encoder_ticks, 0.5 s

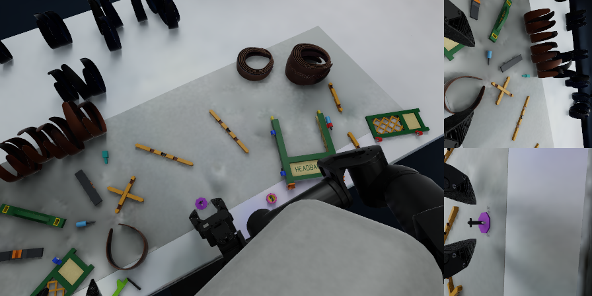R joints -39 -29 97 -115 97 3 84, 320 7 35, 62 5 -78, -9 100 0, 53. L joints 57 8 49 -160 28 48 -33, 267 336 225, 78 -23 -59, -28 -96 0, 92. Camera 165 21 872, 34 -17 -93, -44 -90 0
1600,1716,3149,744,3155,2082,2999,53,2697,2138,2605,228,2366,2595,1672,92

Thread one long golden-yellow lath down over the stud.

1595,1711,3146,730,3147,2073,3007,30,2697,2138,2605,228,2366,2595,1672,92
